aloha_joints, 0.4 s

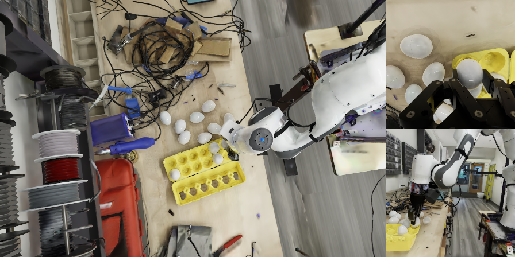R joints 11 24 1 -123 -20 156 32, 590 116 69, 17 -10 -98, 6 99 -9, 44. Camera 749 219 1263, -3 -15 -99, -99 17 0
[0.187, 0.423, 0.023, -2.154, -0.354, 2.719, 0.567, 0.50]

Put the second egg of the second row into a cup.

[0.194, 0.480, 0.012, -2.129, -0.367, 2.755, 0.580, 0.35]
